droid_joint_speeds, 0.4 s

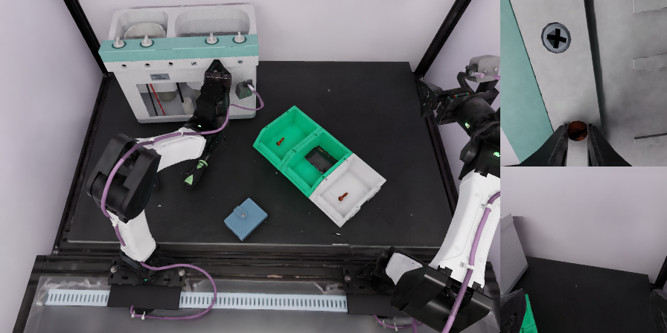R joints -28 61 68 -22 -42 -9, 335 -353 404, 95 26 -19, 26 -96 -1, 86. L joints -28 102 59 43 -35 102, 490 145 274, 99 11 0, -2 19 -98, 13. Camera -176 22 955, 47 3 -88, 4 -100 -1

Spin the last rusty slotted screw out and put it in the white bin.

[0.00, 0.00, 0.00, 0.00, 0.00, 0.00, 0.01, 0.00, -0.01, -0.01, 0.00, 0.02, -0.94, 1.00]
